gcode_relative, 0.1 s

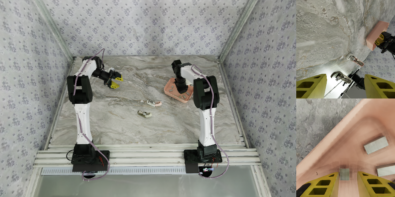R 434 -235 24, 9 -19 -98, -96 -26 -4, 22. L 448 173 87, -10 -82 -57, 35 -57 75, 45. Camera -172 -6 948, 50 0 -86, -1 -100 0

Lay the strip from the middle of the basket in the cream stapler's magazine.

T1 G91 G1 X0.0 Y0.0 Z0.0 A0.0 B0.0 C0.0 S22.2
